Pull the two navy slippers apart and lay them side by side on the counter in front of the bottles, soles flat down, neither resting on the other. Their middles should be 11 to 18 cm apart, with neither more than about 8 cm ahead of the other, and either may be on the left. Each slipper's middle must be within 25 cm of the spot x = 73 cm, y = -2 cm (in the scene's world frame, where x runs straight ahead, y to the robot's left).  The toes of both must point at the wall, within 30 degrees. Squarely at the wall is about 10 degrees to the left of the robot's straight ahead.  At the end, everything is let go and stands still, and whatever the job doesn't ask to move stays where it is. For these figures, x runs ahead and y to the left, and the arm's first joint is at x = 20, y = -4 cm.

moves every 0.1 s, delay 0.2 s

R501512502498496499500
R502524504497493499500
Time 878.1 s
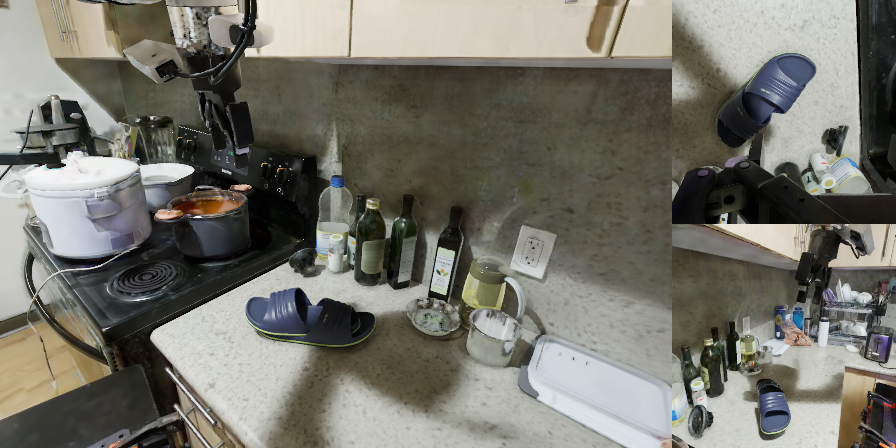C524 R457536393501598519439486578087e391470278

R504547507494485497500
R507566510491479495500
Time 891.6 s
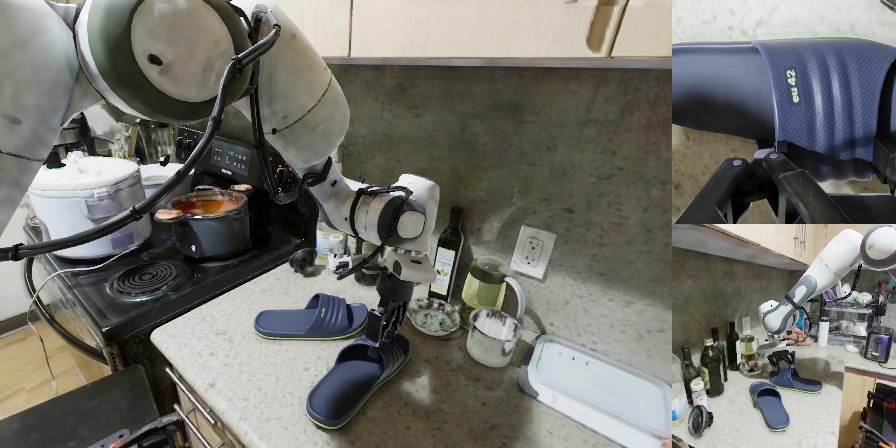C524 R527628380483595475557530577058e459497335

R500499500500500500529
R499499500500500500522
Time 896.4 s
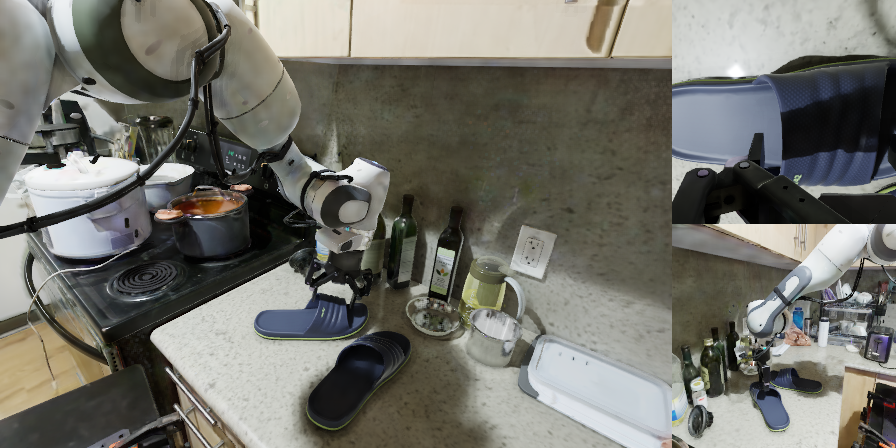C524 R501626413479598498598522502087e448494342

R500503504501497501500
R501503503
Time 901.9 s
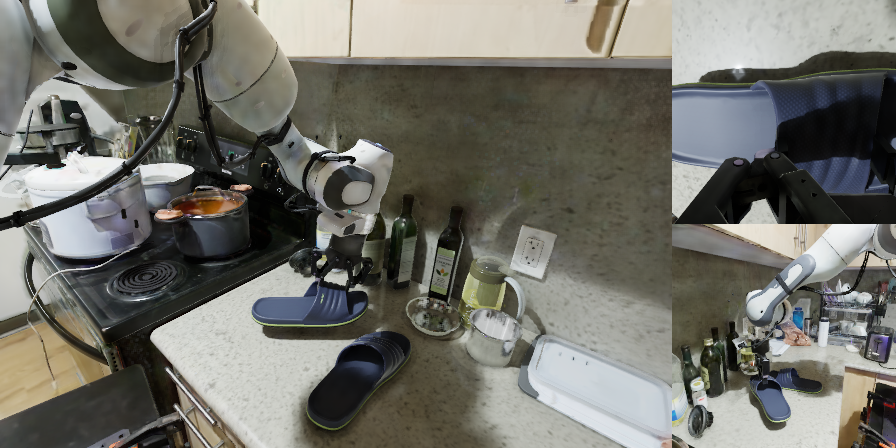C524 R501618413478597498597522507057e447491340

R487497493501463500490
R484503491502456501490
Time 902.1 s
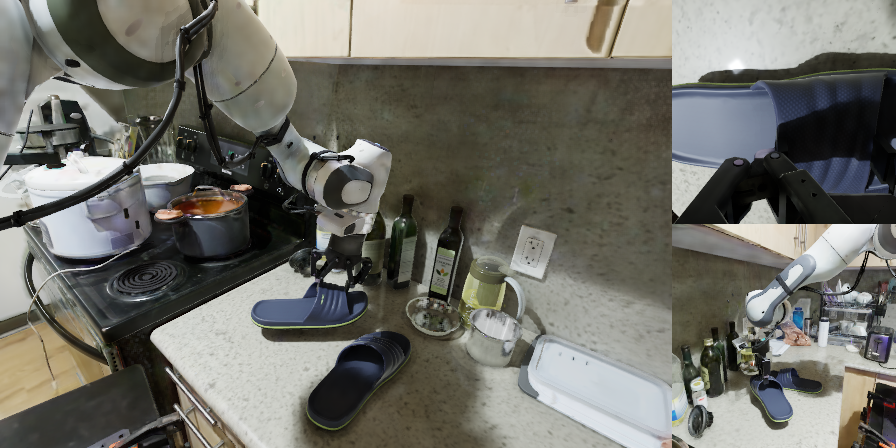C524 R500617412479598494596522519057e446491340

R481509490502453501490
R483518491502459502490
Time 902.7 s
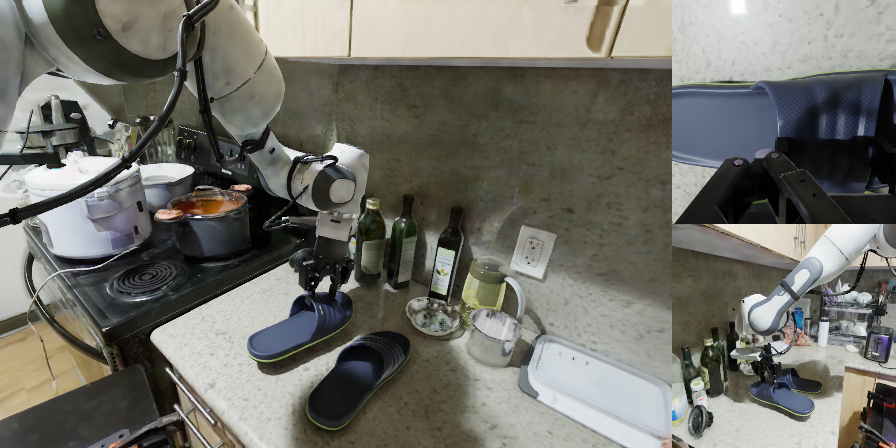C524 R494622407483597484574523563057e445490340

R503516507503495500490
R504511508503496500490
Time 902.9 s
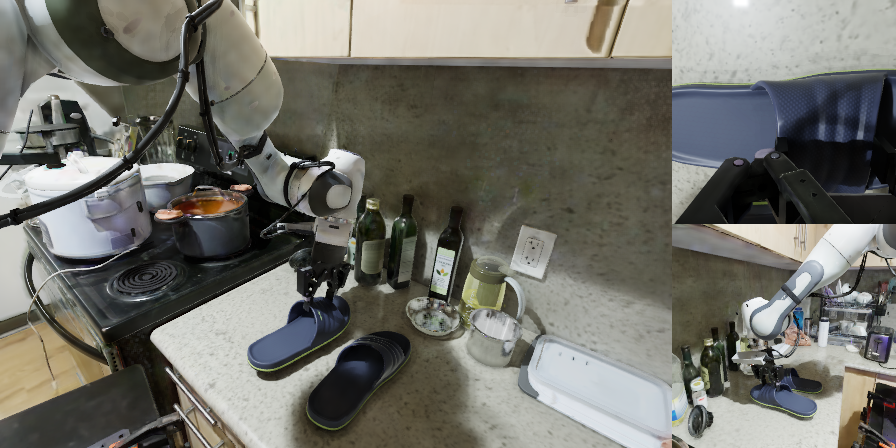C524 R493625407483597483573524565057e445491341

R504508508503496500490
R503507508503497500490
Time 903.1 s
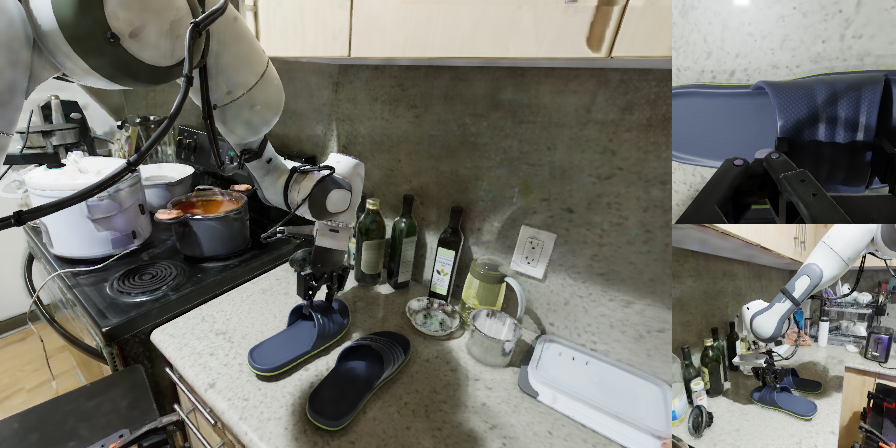C524 R494625407484597483572524565057e445491341

R503507508503497500490
R503507507503497500490
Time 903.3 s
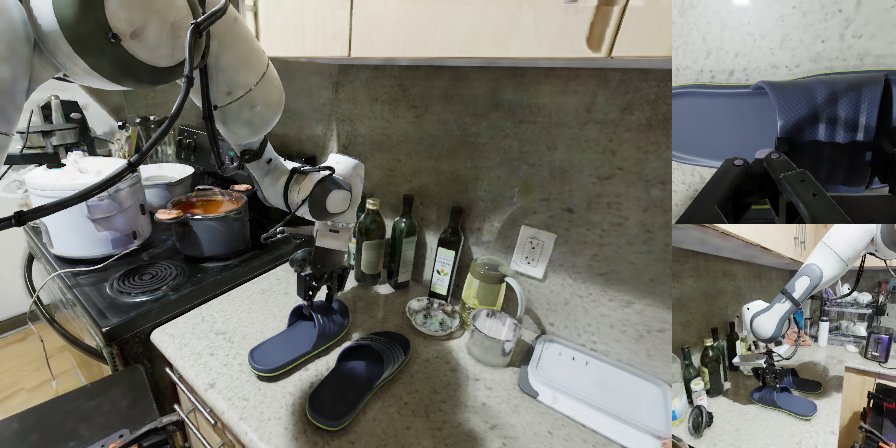C524 R494626407484597484572523566057e445491341

R502506505
R502503503
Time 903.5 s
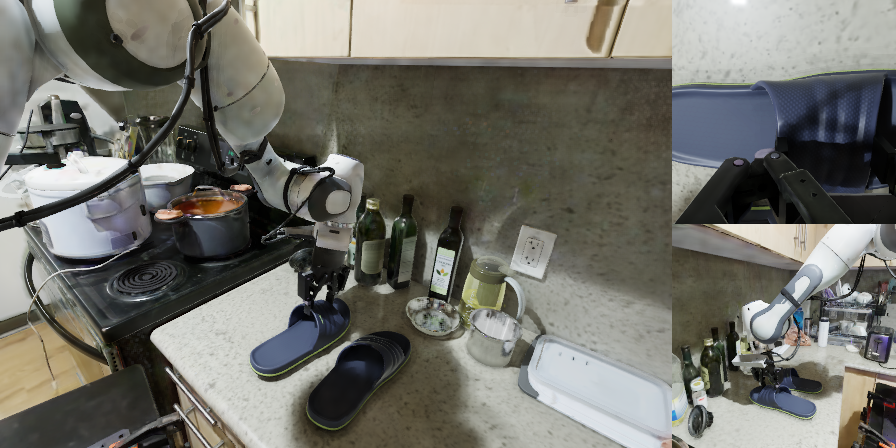C524 R494627408485598485571522567057e446492341

R502501502
R502500502
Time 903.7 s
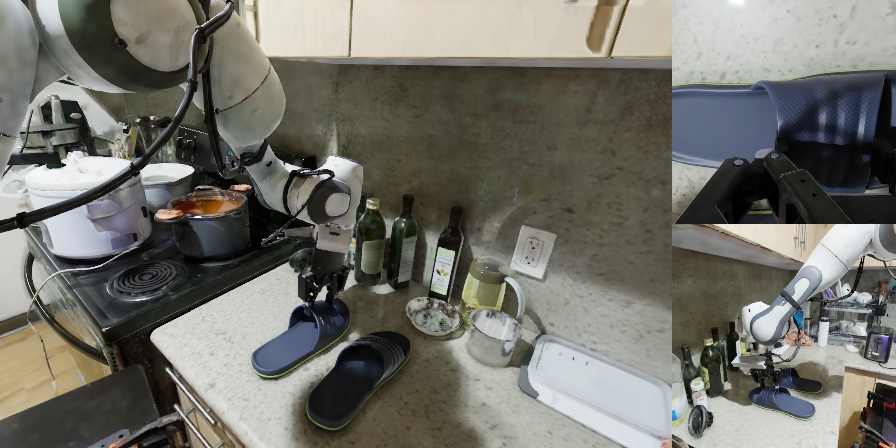C524 R494627408484598485570522568057e446492341

R502500502
R502500502
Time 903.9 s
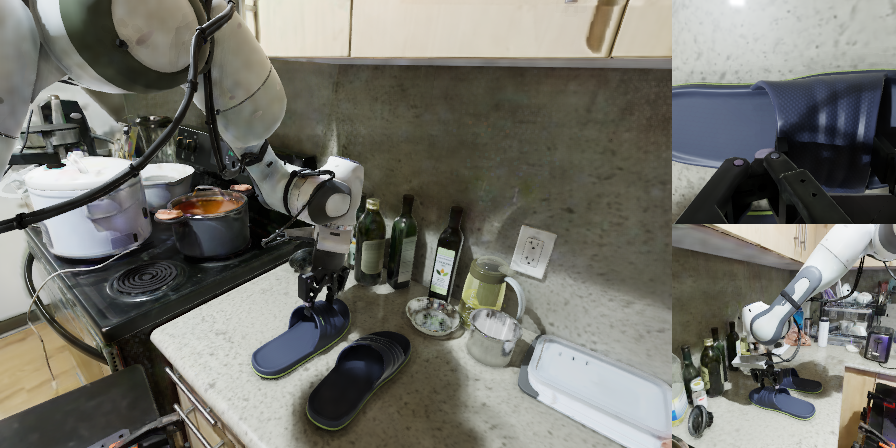C524 R494627408484598485570522568057e446492341

R502500502
R501500502
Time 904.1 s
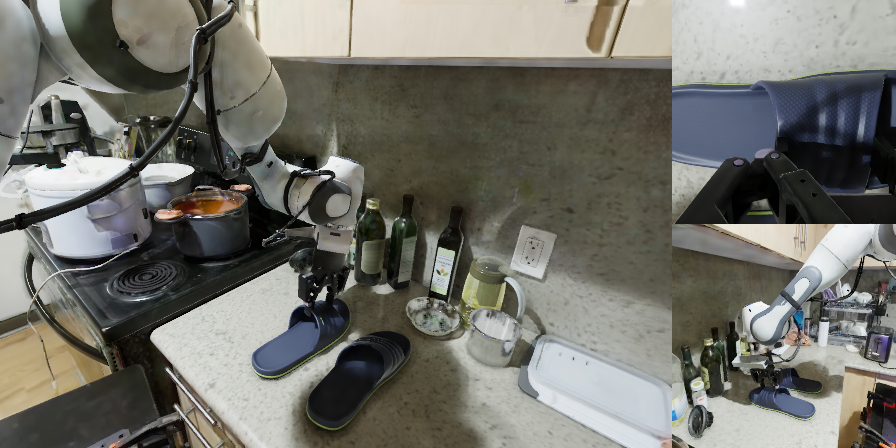C524 R494627409484598485570521568057e446492341

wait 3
R500500501500501500530
R500500500500501500530
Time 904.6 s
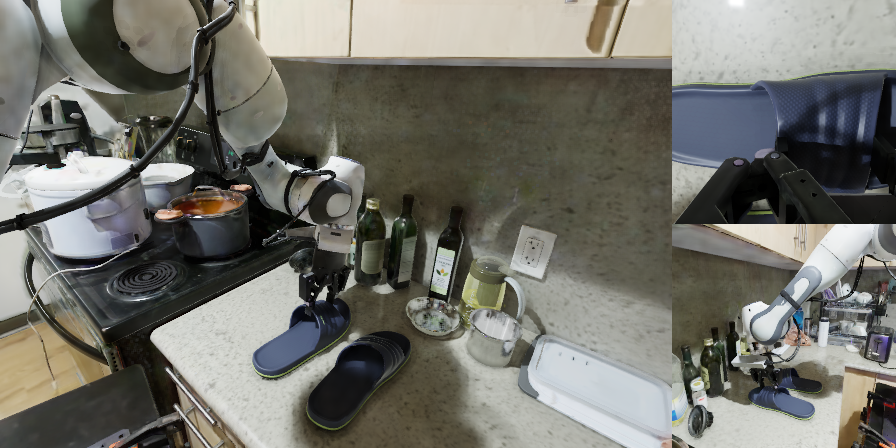C524 R494627409484598485570521568057e446492341

R500500500500501500530
R499500499499501501523
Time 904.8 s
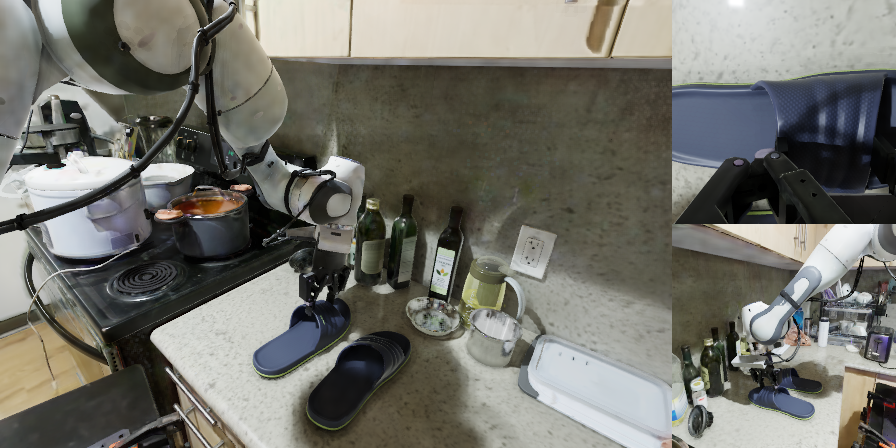C524 R495627409485598486570521568064e446492341

R498500497499501501514
R497500497499501501505
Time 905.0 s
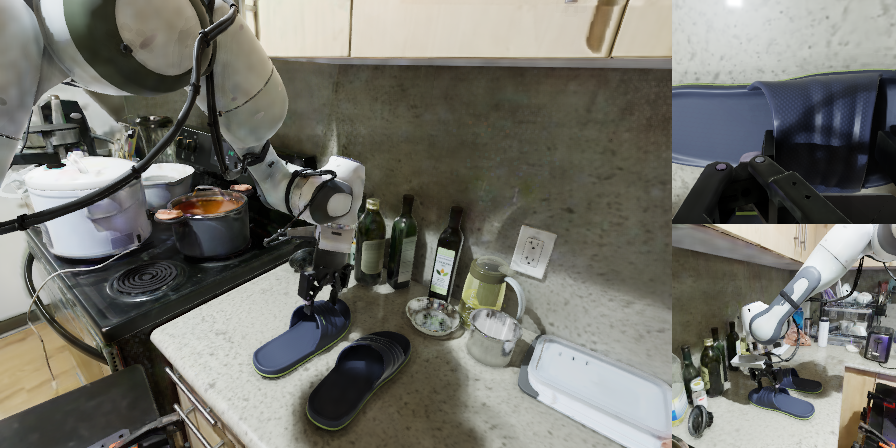C524 R495627409485598486570521568082e446492341

R497500497
R497499497
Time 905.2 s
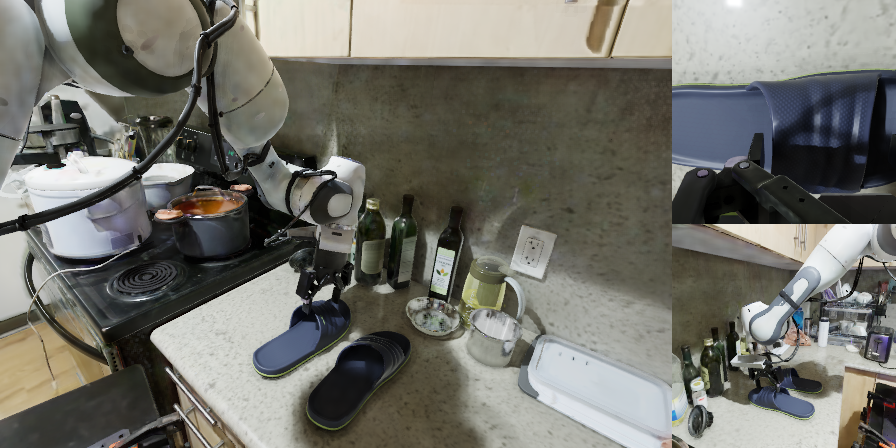C524 R495627409485598486570521568087e447492342

R497499497
R497499498
R498499498
R498499498
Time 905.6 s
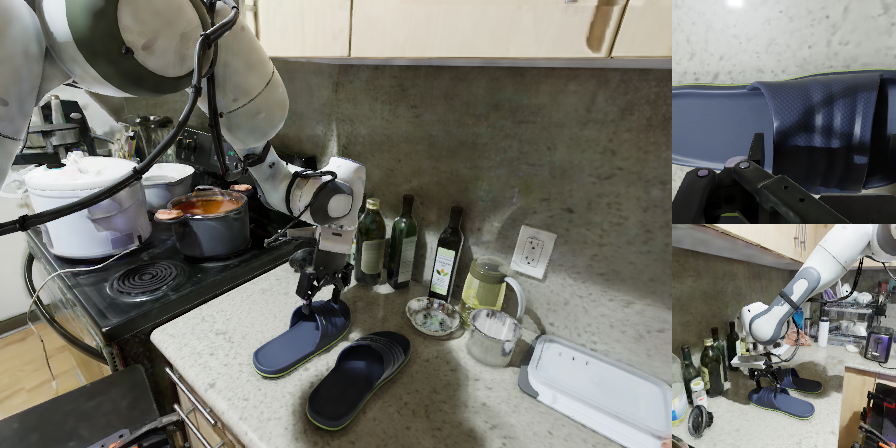C524 R495627409484598486570521568087e447493342

R499499499
R501487501
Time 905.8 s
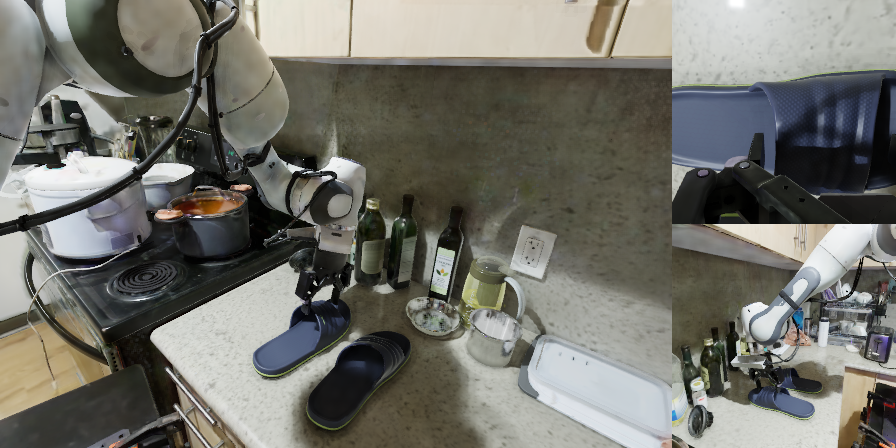C524 R495627409484598485570522568087e447493342

R504475503
R502456502
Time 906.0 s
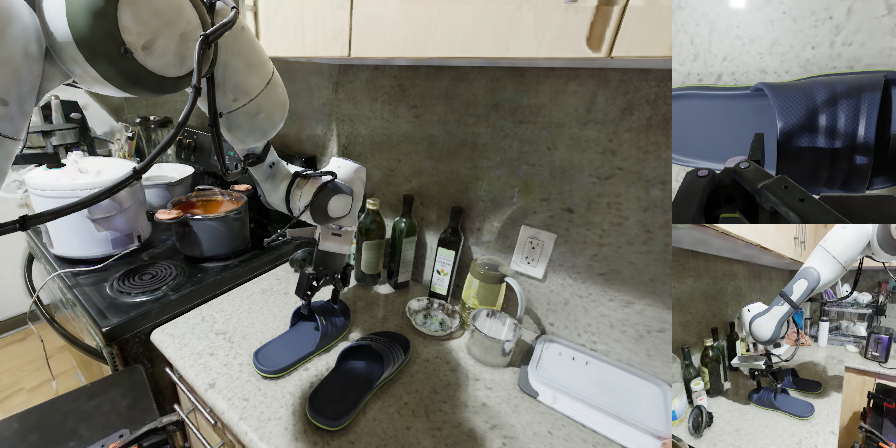C524 R494627409483597485570522568087e446492341

R501439501
R492431494
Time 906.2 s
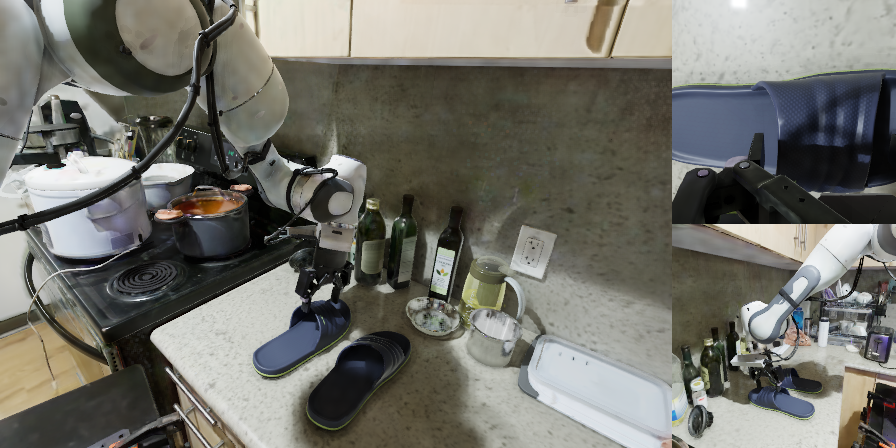C524 R495622409483597485570523568087e446491340

R484429487
R481441484
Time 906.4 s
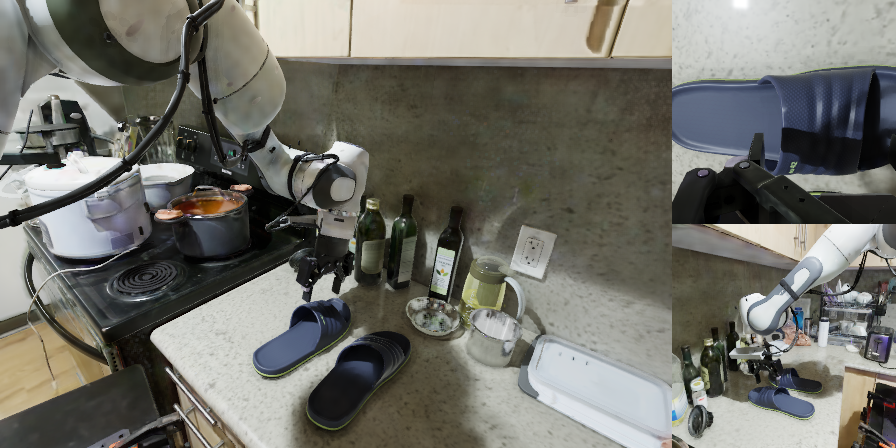C524 R495612409483597485570523568087e443487337

R480455483
R484474486
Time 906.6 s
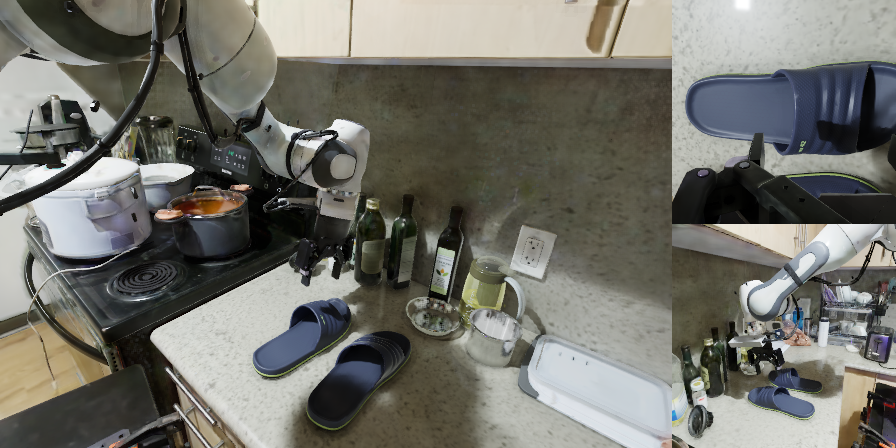C524 R493603408483597485570522568087e440483333

R488489490
R492497493
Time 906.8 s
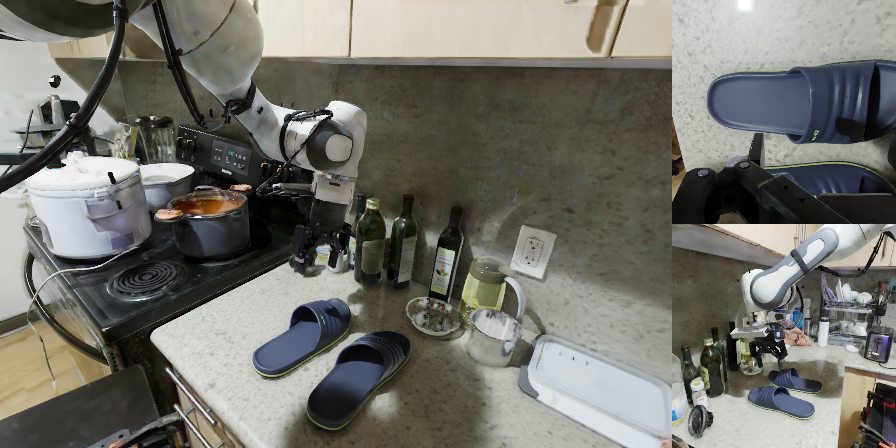C524 R491598406483597485570522568087e438480330

R494501496
R496501497
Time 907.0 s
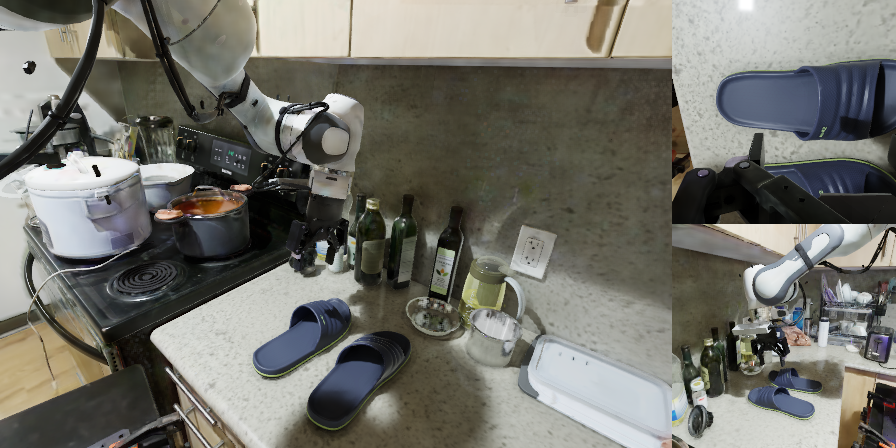C524 R491598406483597485570523568087e437480329

R497499499
R498499499
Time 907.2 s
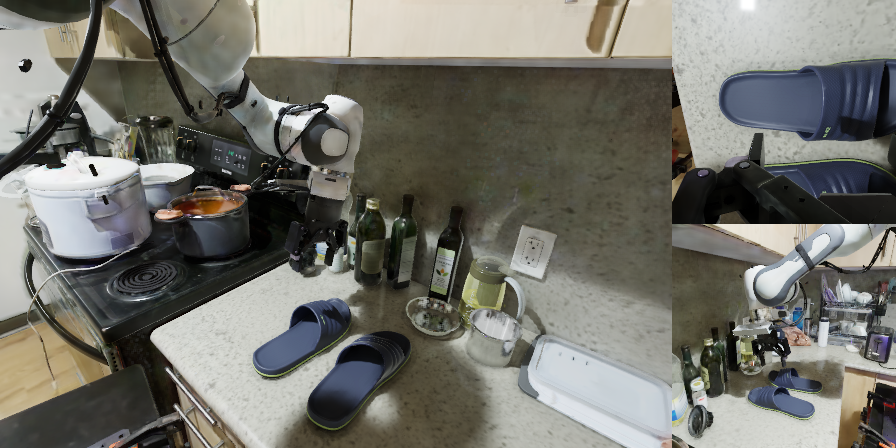C524 R490598405483597485570523567087e437479329

R499498500
hold
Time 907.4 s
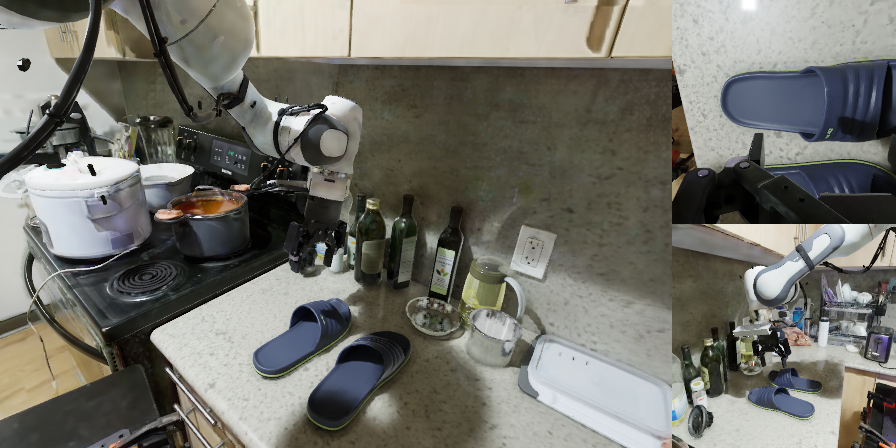C524 R489598405483597485570523567087e437479329

hold
R503501500
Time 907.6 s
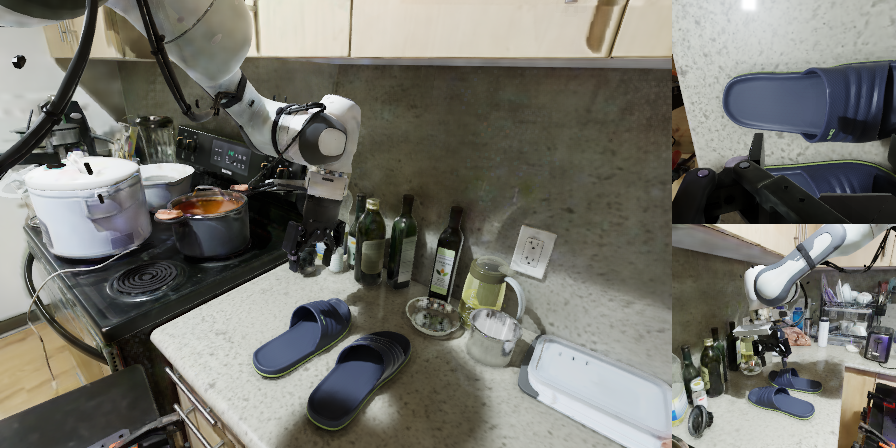C524 R489598405483597485570523567087e436479329

R503502500
R502502500
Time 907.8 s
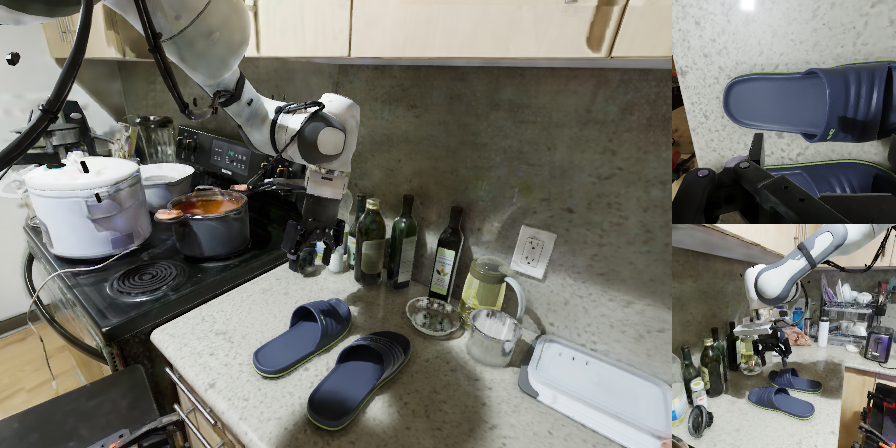C524 R489597405483597485571522567087e436479328

hold
hold
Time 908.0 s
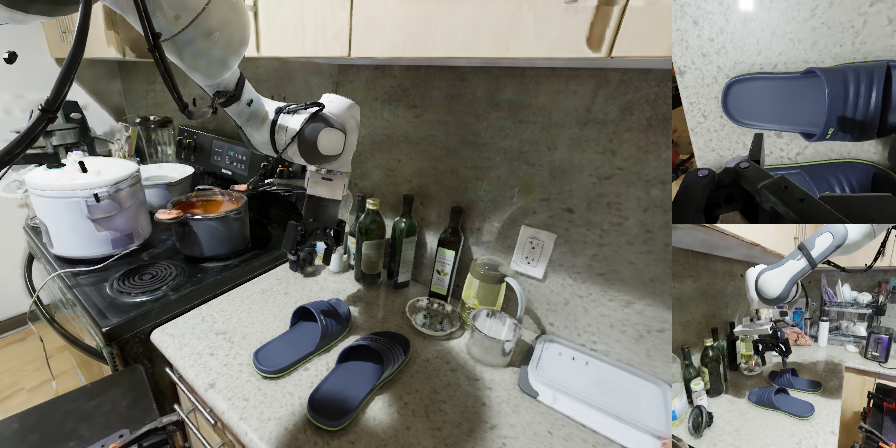C524 R489598405483598486571522567087e436479328

hold
hold
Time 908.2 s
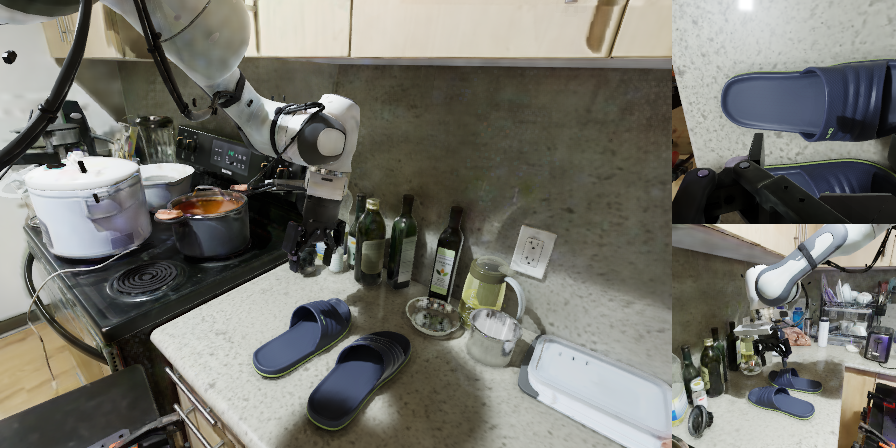C524 R489598405484598486571522567087e436479328

hold
hold
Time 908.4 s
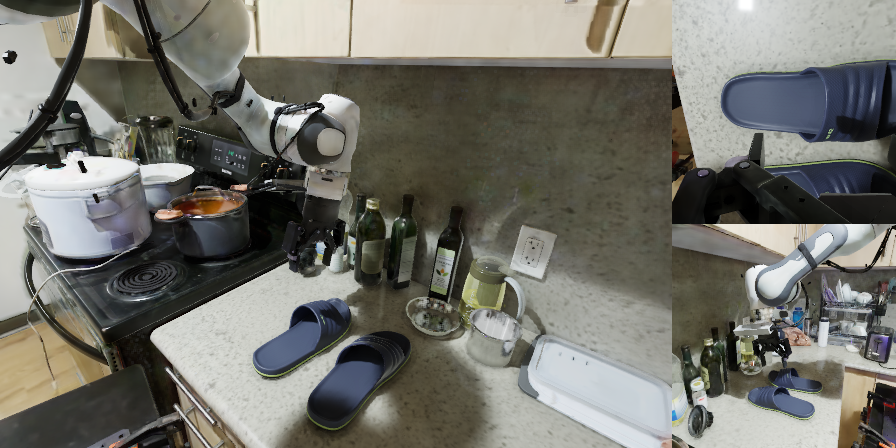C524 R489598405484598486571522567087e436479328

hold
hold
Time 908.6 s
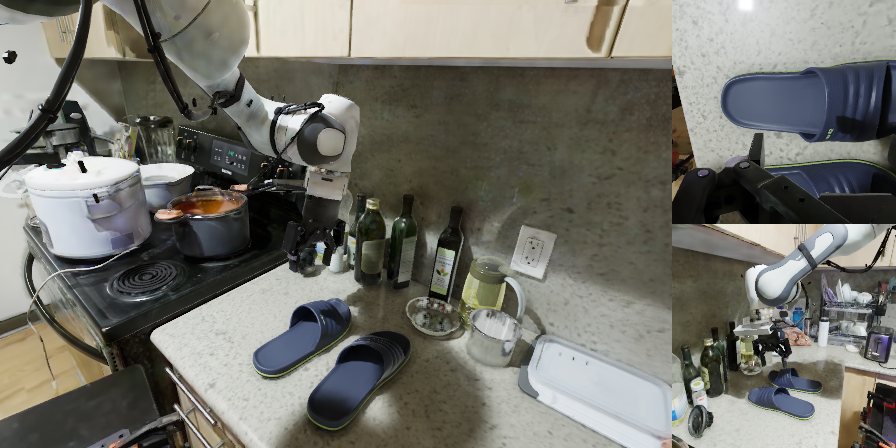C524 R489598405484598486571522567087e436479328

hold
hold
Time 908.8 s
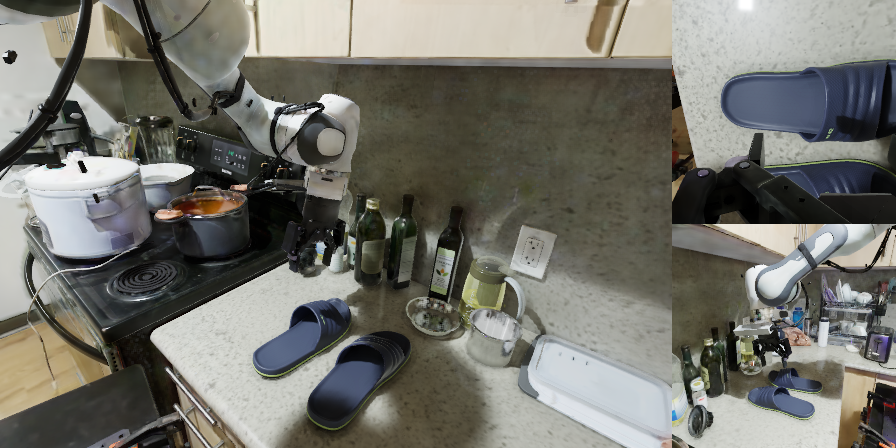C524 R489598405484598485571522567087e436479328

hold
hold
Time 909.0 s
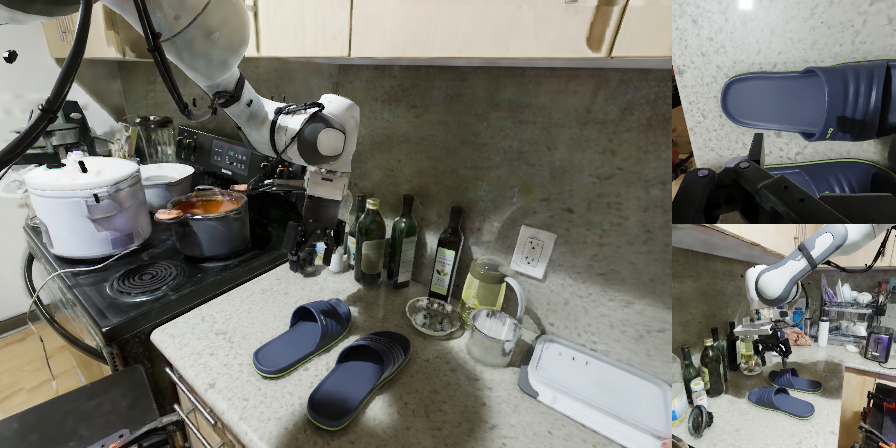C524 R489598405484598485571522567087e436479328

hold
hold
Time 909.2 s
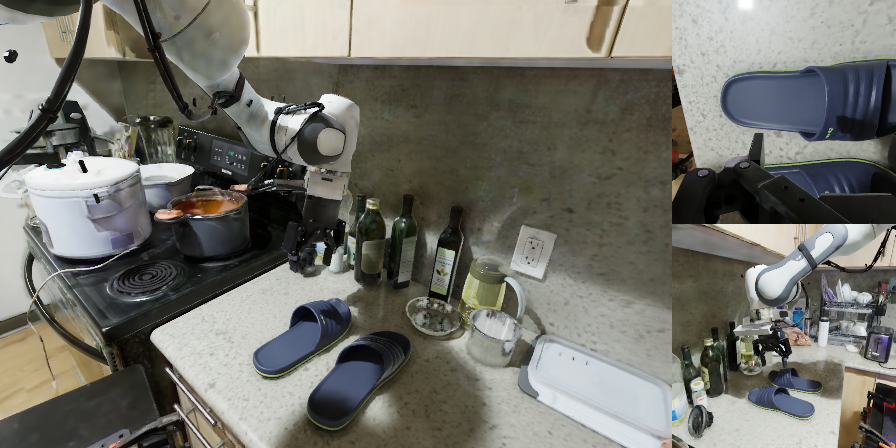C524 R489598405484598485571522567087e436479328

done
